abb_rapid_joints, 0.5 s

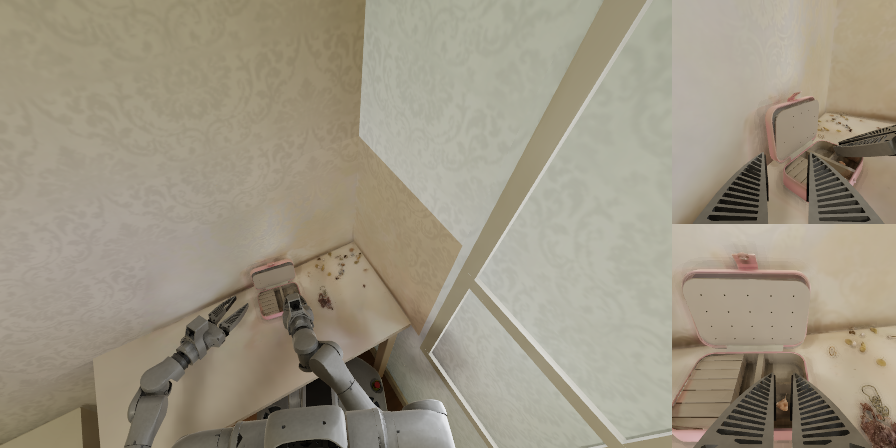R joints -76 0 -38 -124 21 -59 -41, 524 76 48, 81 19 -55, 23 -97 0, 18. L joints 110 38 -23 -118 -35 7 -35, 481 254 112, 79 -56 -24, -57 -82 0, 46. Camera -80 -51 1214, 63 -4 -78, -8 -100 -1
T_ROB_R: MoveAbsJ [-75.8,0.1,-38.2,-124.1,20.7,-58.6,-41.1], vmax, fine, tool0;
T_ROB_R: g_MoveTo 17.7;
T_ROB_L: MoveAbsJ [110.0,37.6,-22.5,-117.6,-35.1,6.7,-34.7], vmax, fine, tool0;
T_ROB_L: g_MoveTo 46.3;

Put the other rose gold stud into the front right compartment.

T_ROB_R: MoveAbsJ [-78.0,-7.6,-31.8,-134.1,23.6,-61.7,-35.7], vmax, fine, tool0;
T_ROB_R: g_MoveTo 17.2;
T_ROB_L: g_MoveTo 47.6;
